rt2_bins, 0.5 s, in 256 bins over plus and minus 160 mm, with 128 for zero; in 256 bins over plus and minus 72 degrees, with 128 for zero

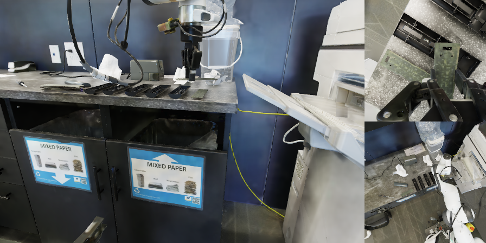R 759 -139 58, 1 3 -100, 87 50 2, 36. Camera 26 -262 149, 92 19 -33, 20 -98 1

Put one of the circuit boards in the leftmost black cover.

0 123 175 129 129 129 145 255
